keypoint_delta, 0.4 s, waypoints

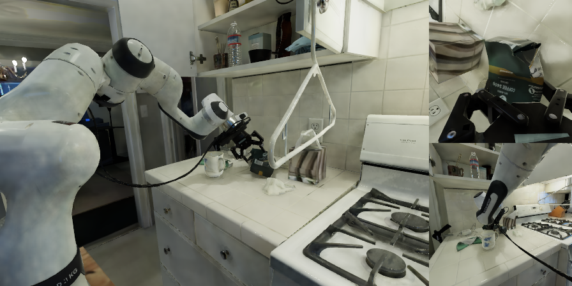R 173 287 950, 59 80 -9, -76 60 26, 88. Camera 356, -1 21 98, 100 6 0

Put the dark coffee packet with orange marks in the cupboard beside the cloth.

R539476477486531571452503550
